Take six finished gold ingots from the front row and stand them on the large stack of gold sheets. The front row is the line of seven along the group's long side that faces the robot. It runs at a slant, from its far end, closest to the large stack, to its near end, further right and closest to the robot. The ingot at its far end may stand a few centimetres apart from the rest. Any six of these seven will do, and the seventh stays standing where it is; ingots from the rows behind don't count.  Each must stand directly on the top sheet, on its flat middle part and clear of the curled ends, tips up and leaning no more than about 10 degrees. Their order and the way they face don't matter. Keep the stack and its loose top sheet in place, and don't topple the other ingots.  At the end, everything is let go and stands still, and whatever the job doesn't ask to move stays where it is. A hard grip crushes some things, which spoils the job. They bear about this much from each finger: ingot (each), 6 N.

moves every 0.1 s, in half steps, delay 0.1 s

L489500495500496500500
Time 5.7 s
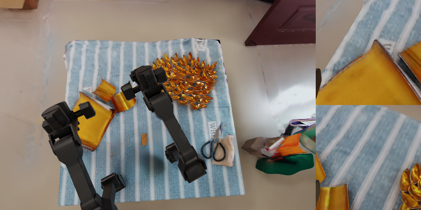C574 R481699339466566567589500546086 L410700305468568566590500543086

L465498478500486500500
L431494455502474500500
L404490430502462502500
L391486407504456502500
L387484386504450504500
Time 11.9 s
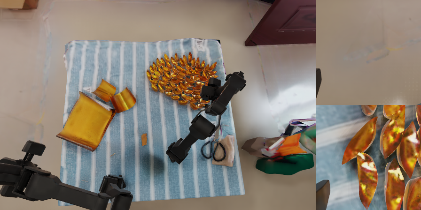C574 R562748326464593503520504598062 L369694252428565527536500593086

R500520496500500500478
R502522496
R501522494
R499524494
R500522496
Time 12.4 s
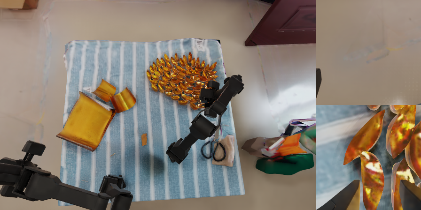C574 R562753324463593503520504598028 L369694252428564527536500593086

R500522496
R502522496
R499524494
R500522496
R502522498
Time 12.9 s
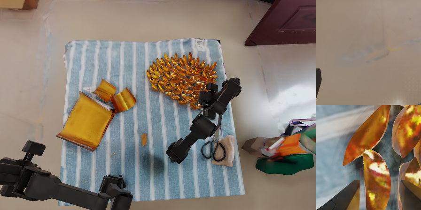C574 R561759323464593504520504598028 L369694252428565527536500593086

R502522498
R500522500
R500520500
R500510500500500500489
R500504500500500500489
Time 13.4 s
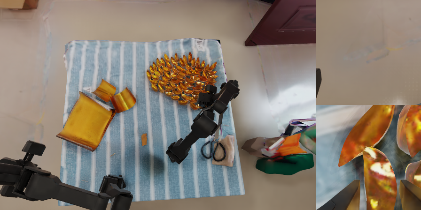C574 R561764323464593504520504598025 L369694252429565527536500593086

hold
hold
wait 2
R500488500
R500476502
R502470500
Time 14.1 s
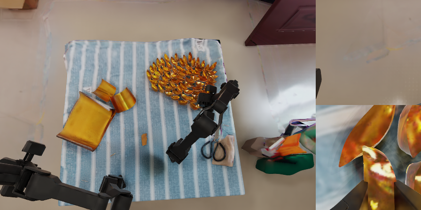C574 R561763323463593504520504598017 L369694252429565527536500593086

R498470496
R495472494
R493472493
R493470493
R495470492
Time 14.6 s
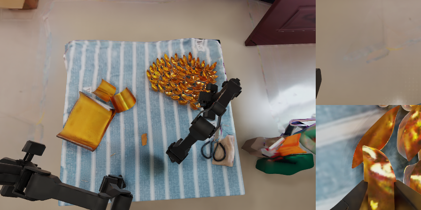C574 R560756322463593504520504598017 L369694252429565527536500593086

R495476494
R491478493
R489478489
R487476487
R484478486
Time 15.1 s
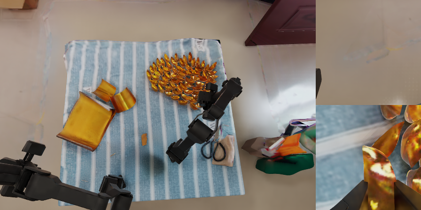C574 R558750320464593504519504598017 L369694252428565527536500593086

R486478485
R489482489
R495492494
hold
hold
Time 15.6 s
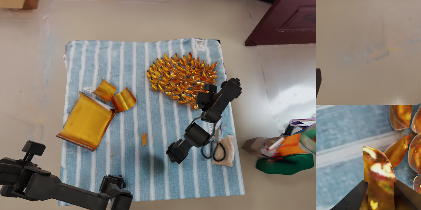C574 R556746318464593504519504598017 L369694252428565527536500593086

hold
R498500502
R493500509
R488500515498500498500
R481500524496500496500
R473502531495500494500
R464502536495500492500
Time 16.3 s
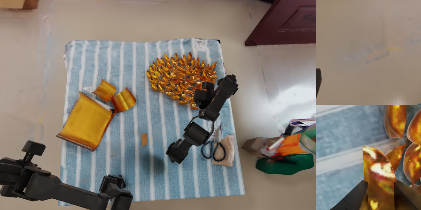C574 R552746321465594501519506598017 L369694252428564527536500593086

R456502541493502493500
R445502546493504493500
R435502549495504490500
R427502550497502490500
R417500551497502490500
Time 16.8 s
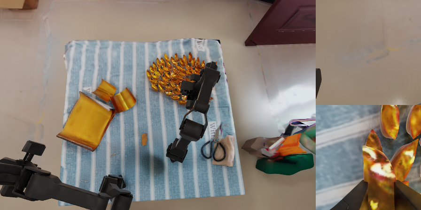C574 R539747331472596497521509597017 L369694252428564527536500593086

R404500547499504490500
R394500544501506488500
R383500537501506490500
R374500530501506492500
R367498520505506493500
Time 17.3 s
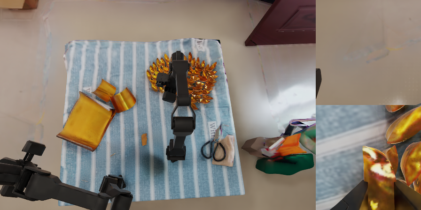C574 R513747342482598496525508597017 L369694252428565527536500593086

R360498507506506495500
R355498496506506497500
R353496484506508499500
R352496472508508501500
R353496458508506503500
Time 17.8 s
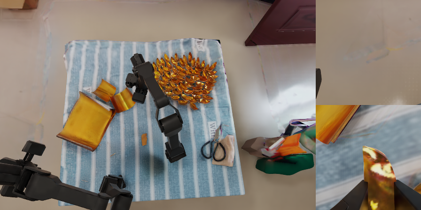C574 R478747341487599502530502595017 L369694252428564527536500593086

R357494447507506505500
R362494436505508508500
R372494429505508508500
R383494422503506508500
R392492417503506510500
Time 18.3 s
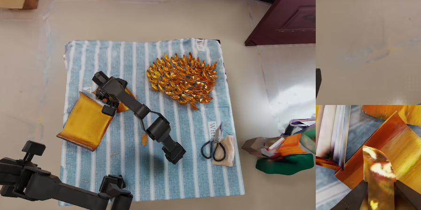C574 R444746325483598509535498593017 L369694252428564527536500593086

R404494416501506512500
R415494417501506510500
R427494419501504508500
R440494428499504508500
R451494437499504508500
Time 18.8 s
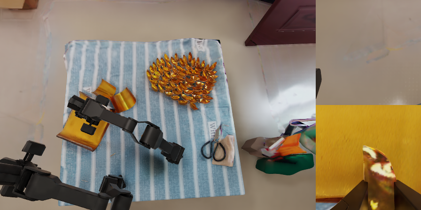C574 R422745305477597511539499592017 L369694252428564527536500593086

R464498450499502506500
R474496463
R485498477
R493498491
hold
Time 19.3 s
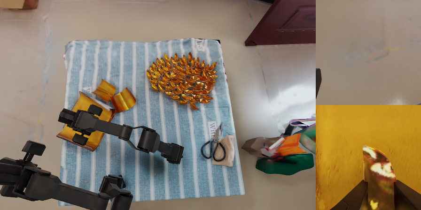C574 R415745295473596511540501592017 L369694252428564527536500593086

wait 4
R494506497
R487516491
R487520487
R487520489500498502500
R487520489
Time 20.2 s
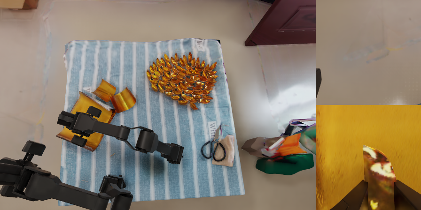C574 R413747293473596511540500592017 L369694252428564527536500593086

R487520491
R487520491500498500500
R489522489
R491522491500496500500
R491524493
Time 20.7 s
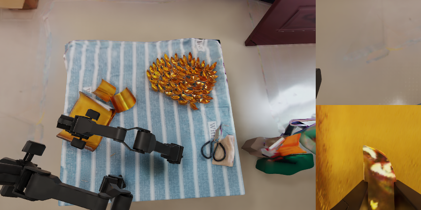C574 R410752291472595511539500592017 L369694252428564527536500593086

R494524497
R495524494
R498526496
R498526498
R500522500
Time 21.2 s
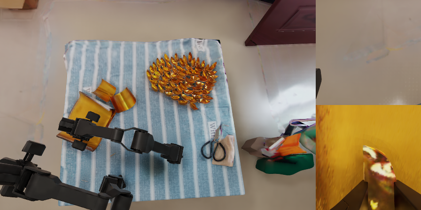C574 R409759290472595511538500593017 L369694252428564527536500593086

R500516500
R502510500500500498509
R502504500498500498509
R500500500498500500505
hold
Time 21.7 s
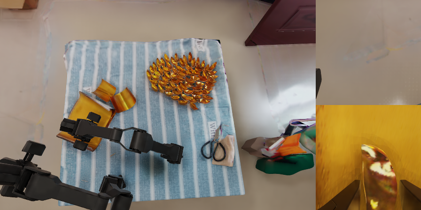C574 R409761290473596511538500593028 L369694252428564527536500593086

hold
hold
R502490500
R500476500
R498472498
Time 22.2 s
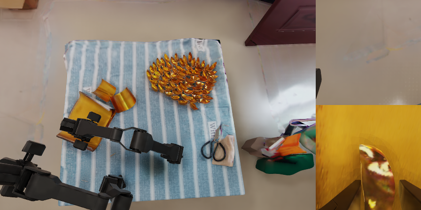C574 R409761290473596511538500592027 L369694252428564527536500593086

R500472502
R505472506
R507470505
R505470508
R505472506
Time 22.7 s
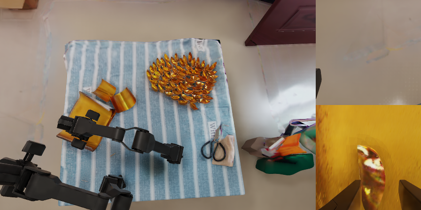C574 R410754291473596511538501592027 L369694252428564527536500593086

R504480504
R507482509
R507478513
R512476515
R512474515
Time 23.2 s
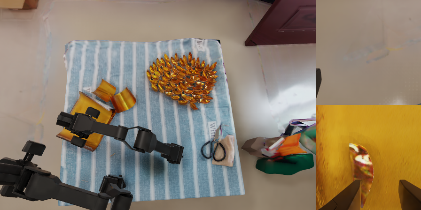C574 R412748293473596511538501592027 L369694252428564527536500593086

R514476515
R509482511
R504494504
hold
hold
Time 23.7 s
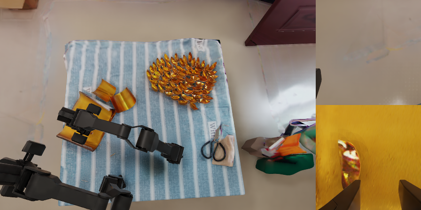C574 R414745296473596510538501592027 L369694252428564527536500593086

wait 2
R503498506
R510502519
R524502540502502498500
R538504556502504496500
R554504573500506496500
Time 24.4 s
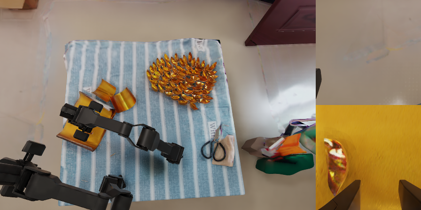C574 R417745301473596511539500592027 L369694252428564527536500593086

R570504585500508496500
R585506593499510494500
R599510596499510494500
R615510596497510494500
R629510593498512496500
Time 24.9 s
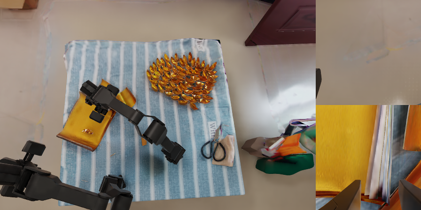C574 R437746323478597511546500589027 L369694252428564527536500593086

R642510585498512496500
R653512574498512496500
R660512561498512498500
R668512546496514498500
R668510532498514500500
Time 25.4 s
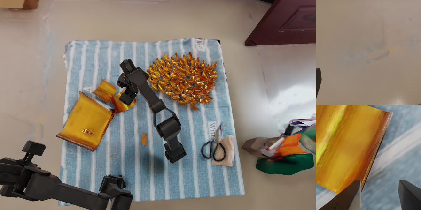C574 R473748342480597511556502583027 L369694252428564527536500593086

R667510516498514502500
R663512498498514502500
R653512483500514502500
R646512472500514502500
R633510461500514504500
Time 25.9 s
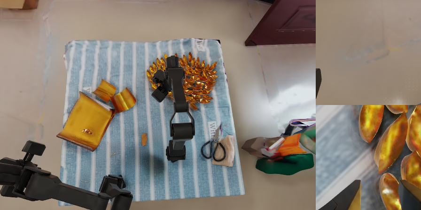C574 R513751343479597512566505575027 L369694252428564527536500593086

R622510453502514504500
R609510446504514504500
R595510445504512504500
R581508445504510504500
R567506446504510502500
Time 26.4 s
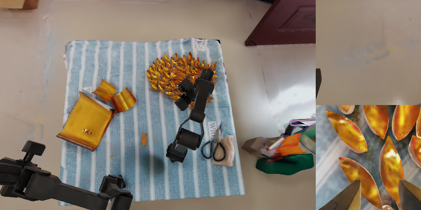C574 R541753332476595518574506567027 L369694252428564527536500593086

R553506452504510502500
R542506457502508502500
R532504464502506502500
R523504473
R510502485
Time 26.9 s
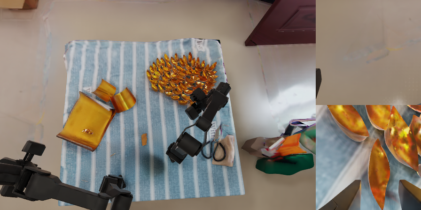C574 R552754321476594523579505561027 L369694252428564527536500593086

R503502494
hold
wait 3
R497506506
R493514511
R491520513
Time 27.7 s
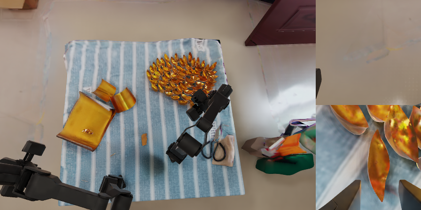C574 R553755321476594524579505561027 L369694252428565527536500593086

R491520511
R493520511
R493524507
R496524504
R496524502
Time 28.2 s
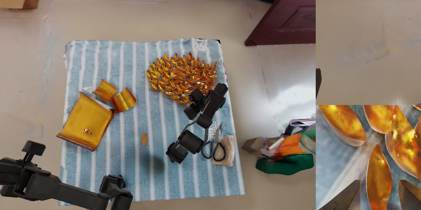C574 R551760323476594524579505561027 L369694252429565527536500593086

R498522498
R500518498
R500510500500498500487
R500504500500498500487
hold
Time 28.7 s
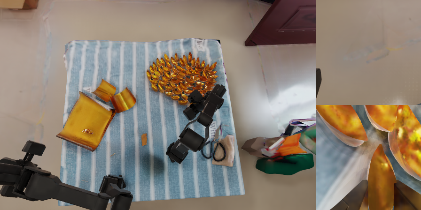C574 R550764323476594523579505562015 L369694252428565527536500593086

hold
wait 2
R500488500
R500476500
R502470502
R498472498
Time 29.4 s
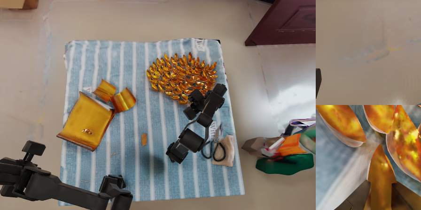C574 R550761323476594523578505562013 L369694252428564527536500593086

R496472496
R493470493
R491470493
R491472493
R493478495
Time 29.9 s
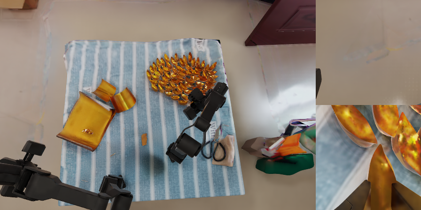C574 R549754322476594523578505562013 L369694252428564527536500593086

R493478491
R489476489
R484478486
R485478488
R486478485
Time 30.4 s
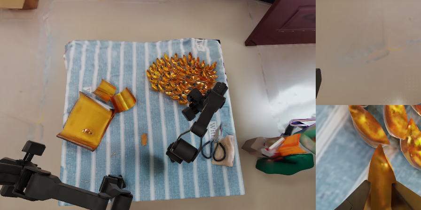C574 R546748320476594523578505562013 L369694252428564527536500593086

R489484489
R496492496
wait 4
R498498502
R493498509
R484498520498496498500
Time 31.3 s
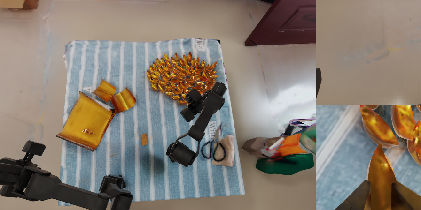C574 R544746318476594523578505562013 L369694252428564527536500593086

R471496531498494498500
R460496541498490498500
R449494546496490498500
R435492551496488498500
R421494555498488498500
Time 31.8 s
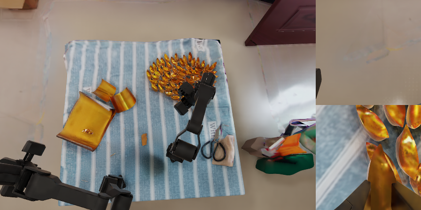C574 R535745327476595519574505567013 L369694252428564527536500593086

R405496555498486498500
R391494552498486496500
R376494546498486496500
R363494539500484498500
R352494526500484498500
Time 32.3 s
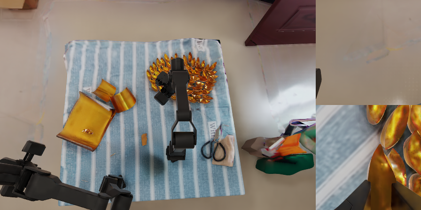C574 R509744339478596514565504576013 L369694252428564527536500593086

R340496511500484498500
R335498496502484498500
R331498480502484500500
R333498462502486502500
R335498447502486504500
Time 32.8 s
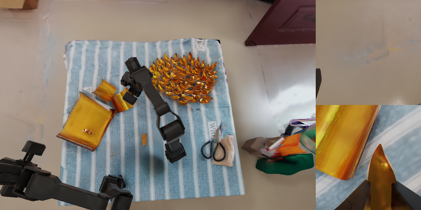C574 R470743339478597512553502585013 L369694252428565527536500593086

R344500434502486502500
R355500423500486504500
R370502416500488504500
R386502414500490504500
R402502416500492504500
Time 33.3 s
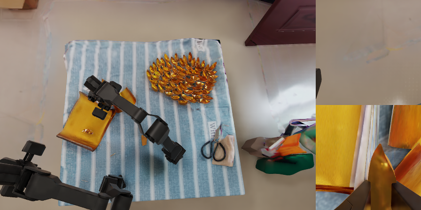C574 R434744321475596510543502590013 L369694252428564527536500593086

R421502424500492504500
R439500436500494502500
R456502450500496502500
R477502470
R491502489
